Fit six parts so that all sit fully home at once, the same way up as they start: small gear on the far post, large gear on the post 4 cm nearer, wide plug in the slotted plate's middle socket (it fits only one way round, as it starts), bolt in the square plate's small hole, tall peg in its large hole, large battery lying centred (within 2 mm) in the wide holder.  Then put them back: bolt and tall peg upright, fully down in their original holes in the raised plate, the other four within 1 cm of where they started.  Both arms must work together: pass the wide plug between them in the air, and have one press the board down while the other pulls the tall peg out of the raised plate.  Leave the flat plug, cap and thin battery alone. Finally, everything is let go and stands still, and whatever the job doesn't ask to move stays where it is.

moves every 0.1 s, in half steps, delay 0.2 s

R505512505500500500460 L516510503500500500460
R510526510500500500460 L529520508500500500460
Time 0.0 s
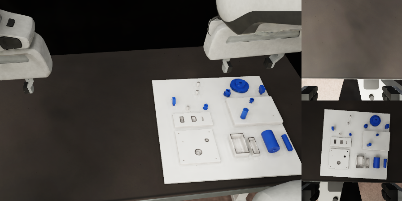C548 R553600367501600501599499517078e570516252 L432602348500600499599501514078e447516234

R518548520500502500476 L554538514500500500460
R527572526 L576554519500500500460
R534588532496502499510 L589568522498500498482
R531576525 L574560518
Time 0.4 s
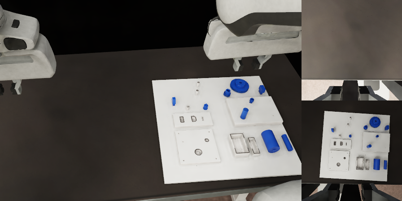C548 R553601368500600503599499516033e570516254 L435603349499600500599501513009e447516235

R533578528495500497500 L571560520
R534580530 L573562522
R540586533497500497500 L583566524
R534572524 L570556517
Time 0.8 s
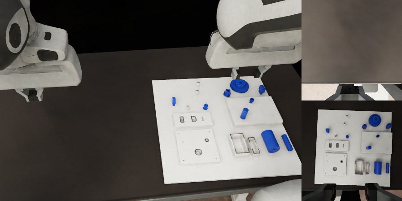C548 R557611372500600502599500514037e569513263 L445610351499600501599501512000e446514240

R536574524 L572558518
R535576526 L574560518
R536582530497498497500 L583562522497498497500
R533570526 L573554520
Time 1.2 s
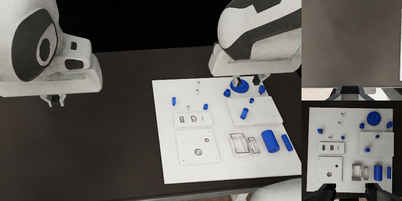C548 R560621376499600502599501512037e568510274 L454617354498600501599501512000e446512248

R534578530 L577558521
R537582537497500497500 L581560524497498497500
R540588542 L588564527
R534574534 L573554522
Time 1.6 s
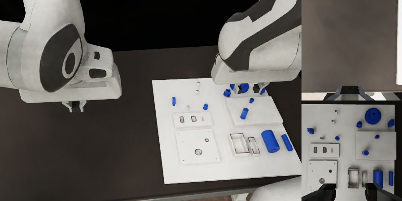C548 R564631380499600501599501512037e567509285 L463624356498600501599502511000e447510256

R534576534 L575556522495498495500
R533576536 L577558523
R534582540496500499500 L585564525
R530570533 L575556521497500497500
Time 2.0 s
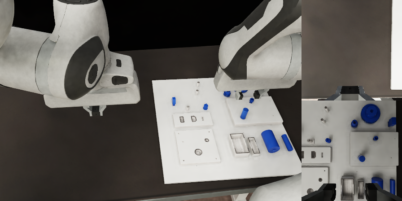C548 R568641384500600501599500511037e567511299 L473631359499600501599501511000e449510267

R526572530 L577560521
R521574527 L578562525
R519576525 L584566527
R516562520 L569556521
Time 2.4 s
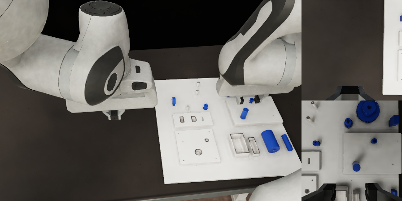C548 R571650388501600501599499510037e567514311 L483637361500600501599500511000e450510278

R511558515 L571560522
R508556510 L573562522
R503556507 L583566524
R501548506 L573558520498500500500
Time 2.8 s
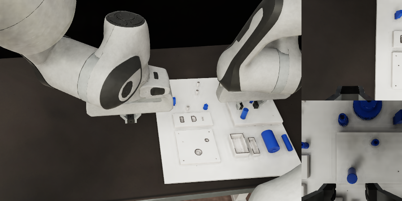C548 R573658390501600500599499510037e566517320 L492644364500600501599500511000e452513289

R499538506 L575562522
R499530506 L576566525
R499522506 L580570528
R499518504 L562560524
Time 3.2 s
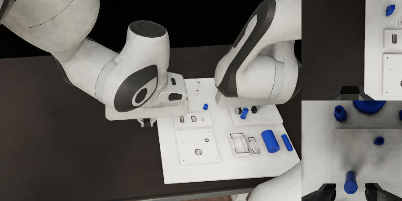C548 R574663390501600500599499510037e566520325 L502650366500600500599500510000e455517299

R499516504 L555566520500500502500
R499516504 L545566520
R499516504 L539566519
R499516504 L533558515
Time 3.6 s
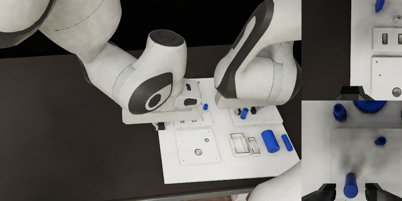C548 R574664390501600500599499510037e566521327 L511657368500600500600500510000e459522308

R499518504 L524554511
R499516504 L514550509
R499516504 L508546508
R500516502 L505542507
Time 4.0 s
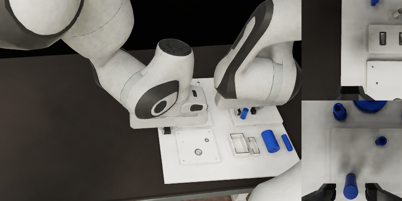C548 R574664390501600500599499510037e566521327 L515664370500600500600500510000e462527314

R500516502 L505538505
R502514502 L507536506
R502510502 L507534504
R500508502 L507528504
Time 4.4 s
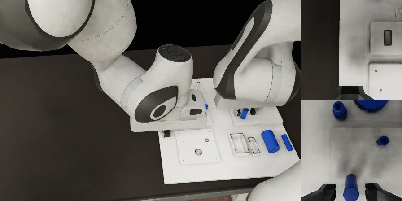C548 R574666390501600500599500511037e566521328 L515668370500600500600500510000e463529316

R500506502 L507522504
R500504502 L505518505
R500504502 L505516505
L505516505
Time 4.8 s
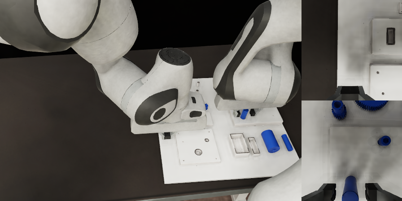C548 R574667390500600500599500511037e567522329 L515669370500600499600500510000e464531317

L505516503
R500502500 L505514503
R500502500 L504512501
R500502500 L502506500
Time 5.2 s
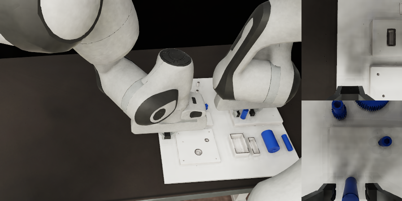C548 R574667391500600500599500511037e567522330 L516670370500600500600500510000e465531318

R500502500
hold
L498496502
L498496500
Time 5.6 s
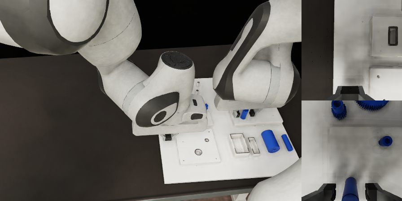C548 R574667391500600500599500511037e567523330 L516672370500600500599500510000e465532319

L498496500
L498496500
L498496500
L498496500
L498496500
L498496500
L498496500
L498496500
L498496500
L498496500
L498496500
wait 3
L499500496
L497500495
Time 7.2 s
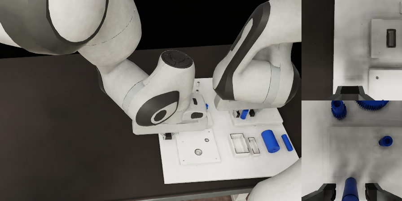C548 R574667391500600500599500511037e567523330 L516671371500600501599500510000e465532319

L497500495
L497500495
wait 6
R500500500500502500463 L502506502500502500500
R500500500500502500463 L503512505
R500500500500502500478 L503516505
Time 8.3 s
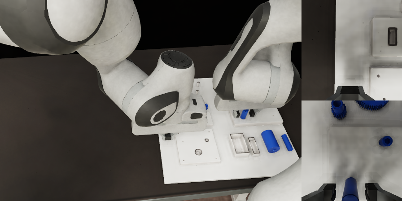C548 R574667391500600500599500511029e567523330 L516671370499600500599501510000e465532318

R500500500500500500485 L503520505
R500500500500500500485 L503524505
R500500500500500500485 L503528505
L503534505
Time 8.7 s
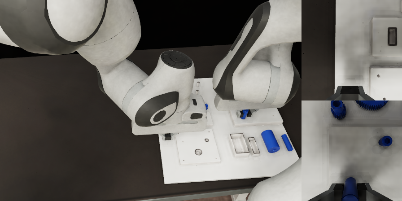C548 R574667391500600500599500510016e567523330 L516671370499600501600501510000e465532318

L505538505
L507540506
L511540506
L512538509
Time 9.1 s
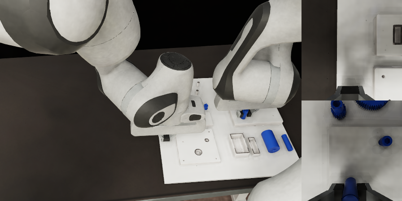C548 R574667391500600500599500510016e567523330 L515673370499600500600501509000e465533319

L514536509
L514530509
L514530509
L514530509
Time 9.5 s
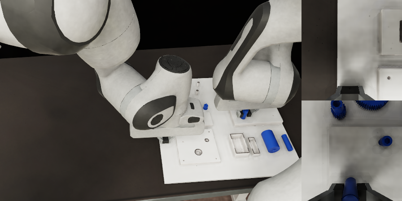C548 R574667391500600500599500510016e567523330 L514674370499600500600501509000e466533320

L514530509
L514530509
L514530509
L514530509
L514530509
R500498500 L514530509
L514530509
R500494500 L514530509
R500492500 L514530509
R500490500 L514530509
R500488500 L514530509
R500484500 L514530509
R500480500 L514530509
R500474500 L514530509
R500468500 L514530509
R500456500 L514530509
R498444500 L514530509
R498426498 L514530509
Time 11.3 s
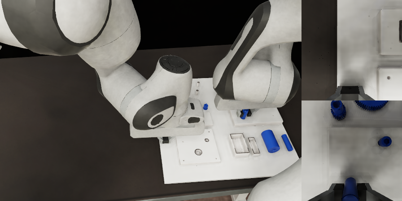C548 R574667391500600500599500510016e567522329 L514674370498600500600502509000e466533320

R498414498 L514530509
R498424498 L514530509
R500444492 L514530509
R501466484 L514530509
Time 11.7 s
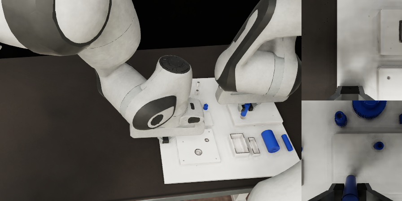C548 R574661392499600500599501510016e567520325 L514674370498600500600502509000e466533320

R503484478 L514530509
R503490476 L514530509
R503492478 L514530509
R500490482 L514530509
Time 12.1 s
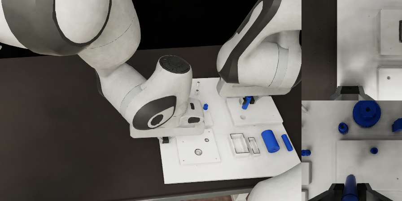C548 R574656393499600501599501510016e567517320 L514674370498600500600502509000e466533320

R499488487 L514530509
R497488493 L514530509
R498492498 L514530509
L514530509
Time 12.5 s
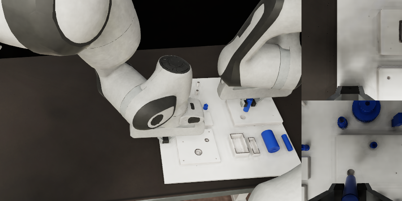C548 R574656391500600499599500510016e567517319 L514674370498600500600502509000e466533320

L514530509
R502504502 L514530509
R502506502 L514530509
R502506502 L514530509
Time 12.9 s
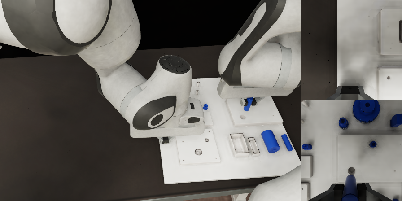C548 R574654390500600500599500510016e567516317 L514674370498600500600502509000e466533320

R502506502 L514530509
R502506502 L514530509
R502506502 L514530509
R502506502 L514530509
R502506502 L514530509
R502504502 L514530509
R501504504 L514530509
R501502504 L514530509
R501500506 L514530509
R501500506 L514530509
R501498506 L514530509
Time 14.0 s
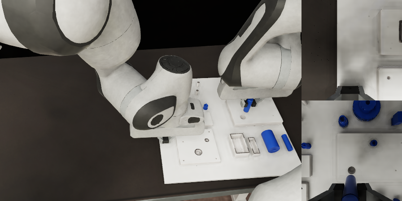C548 R574655390500600499599500510016e567516318 L514674370498600500600502509000e466533320

R501500506 L514530509
R501500504 L514530509
L514516509
L514500509
L510470510
L506442511
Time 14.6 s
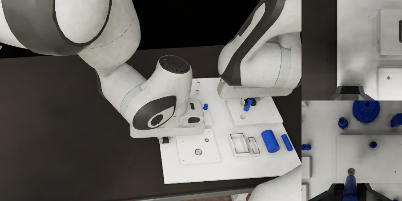C548 R574655391500600500599500510016e567516318 L515674370499600500600501509000e466533319

L504434509
L476426505
L447428499
L428434494
L411440493494502499500
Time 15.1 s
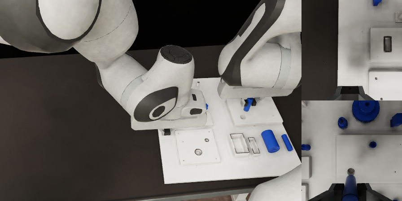C548 R574655391500600500599500510016e567516318 L515667373499600503600501509000e463530316

L408444492494502499500
L408448492
L433460487
R491500494 L435460488
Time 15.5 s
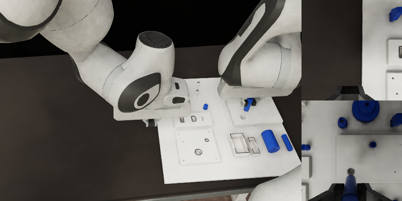C548 R574655391500600500599500510016e567516318 L502660375499600502600501510000e457524311

R484500488 L433458487
R478500481 L424454492
R478500481 L439460491
R461502465 L434458492
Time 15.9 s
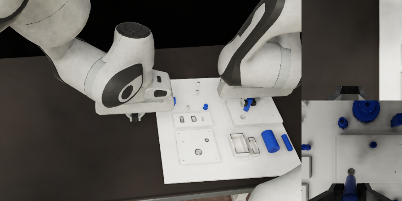C548 R573655391500600500599500510016e567516318 L491655375499600502600501510000e452520306

R446502449502502500490 L433456489
R432500438 L426454490
R422498426 L445462490
R417492420 L468472487
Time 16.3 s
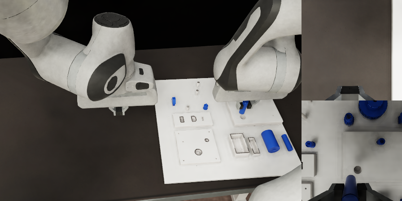C548 R569657388500600499599500510016e566516318 L481651376499600502600501510000e449517301

R423486422 L491484486
R423484420504502501490 L503490484
R425484420 L505492487497502497500
R426486418 L505492489497502495500
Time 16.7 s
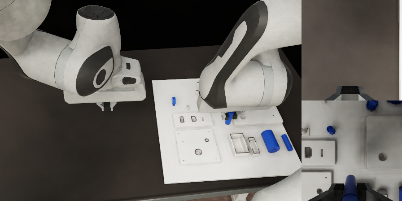C548 R558658380500600499599500510016e563515315 L475647377498600502600502510000e448515297

R426490418504502501490 L502492490
R431492422 L499492494
R440492430 L497494495
R456490441 L496498499
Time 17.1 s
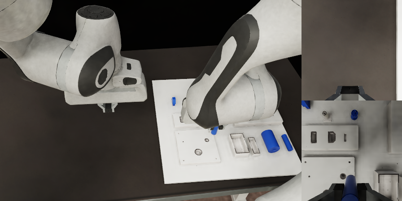C548 R546659370500600500599500510016e560514311 L476647375500600501600500509000e448515296

R469498454
R479504463
R484510468504502499490
R486514470 L503502503
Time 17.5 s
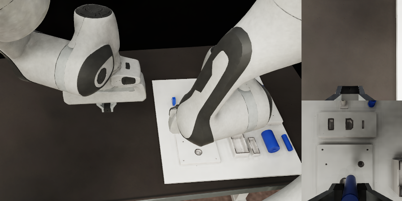C548 R539660364500600501599500510016e558513310 L475646375500600501600500509000e448515295

R489514473 L503502503
R496516481
R501516486
R503516488
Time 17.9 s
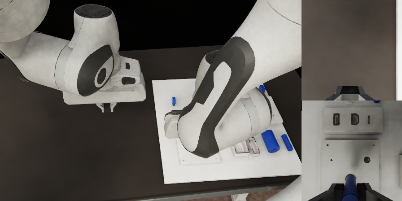C548 R537661362500600502599500510016e557514310 L475646375500600501600500509000e448515295

R503516488
R502514490
R502512490
R502508492
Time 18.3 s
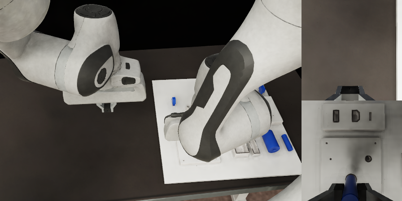C548 R537662361500600502599500510016e557514312 L475646375500600501600500509000e448515295

R501506494
R501506494
R501506494
R501506494
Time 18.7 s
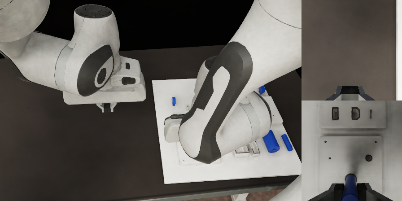C548 R537663361500600502599500510016e556515313 L475646375500600501600500509000e448515295

R501506494
R501504496
R501504496
hold
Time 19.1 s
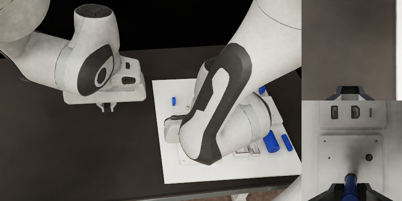C548 R537664360500600502600500510016e556515314 L475646375500600501600500509000e448515295

hold
hold
hold
hold
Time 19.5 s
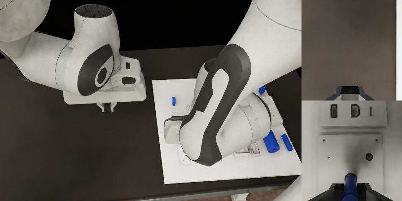C548 R537664360500600502600499509016e555515315 L475646375500600501600500509000e448515296

hold
hold
R500502498
R500504498
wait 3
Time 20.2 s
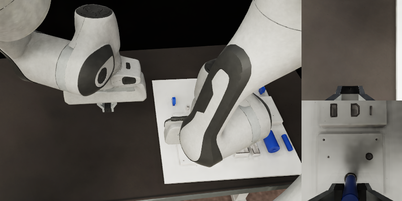C548 R537665360500600502600500509016e555516315 L475647375500600500600500509000e448515296

hold
hold
hold
hold
R500502502
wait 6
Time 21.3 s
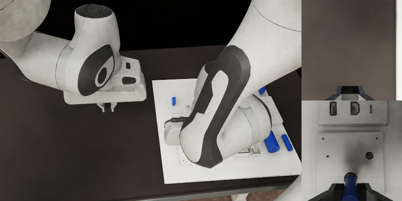C548 R537665360500600502600500509016e555516315 L475647375500600501600500509000e448515296

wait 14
R498500500
R498502500
hold
hold
R500504500
R500504500
R500504500
R500504500
hold
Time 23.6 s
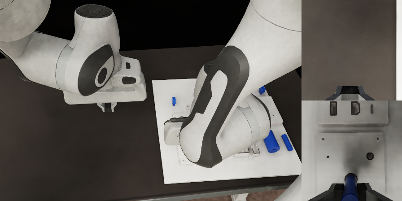C548 R537666360500600502600499509016e555516316 L475647375500600501600500509000e448515296

hold
hold
hold
hold
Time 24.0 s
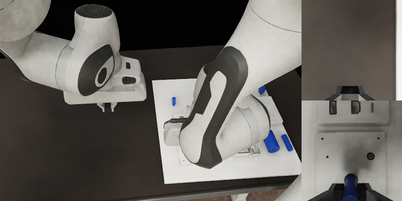C548 R537666360500600502600499509016e554517317 L475647375500600501600500509000e448515296

R500502500
R500504500
R500506500
R500506500
R500508500
R500506500
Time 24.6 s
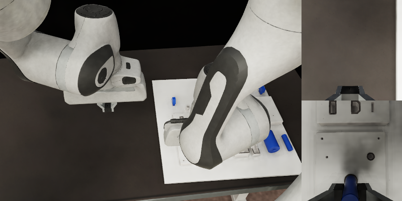C548 R537667360500600502600500509016e554517317 L475647375500600501600500509000e448515296

R500506500
R500506500
R500504500
hold
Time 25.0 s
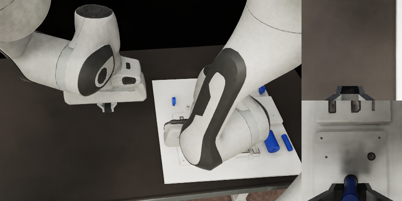C548 R537667360500600502600500509016e554517318 L475647375500600501600500509000e448515296

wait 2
R500502500500500500516
R500502500500500500516
R500502500500500500516
hold
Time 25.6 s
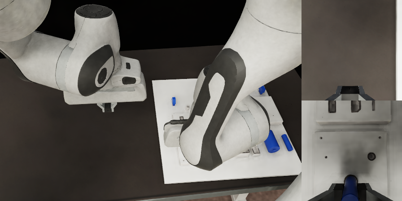C548 R537667360500600502600500509024e553517318 L475647375500600501600500509000e448515296

hold
hold
hold
hold
